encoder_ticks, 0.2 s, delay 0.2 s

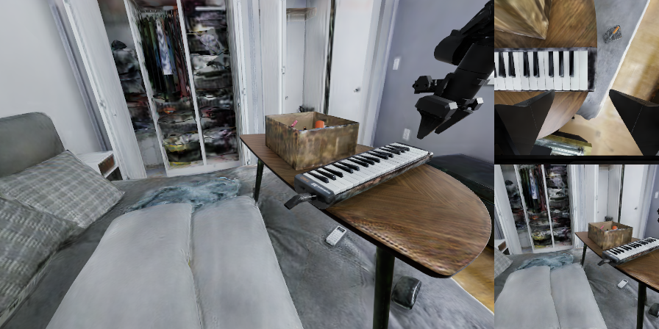R joints -20 135 127 -71 -9 -30, 485 -148 95, 25 8 -97, 20 -98 -3, 86. Camera 131 446 258, 87 -27 -41, -31 -95 -4
1820,3581,3498,1245,1944,1705,86

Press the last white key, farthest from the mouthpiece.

1821,3559,3515,1206,1945,1704,86
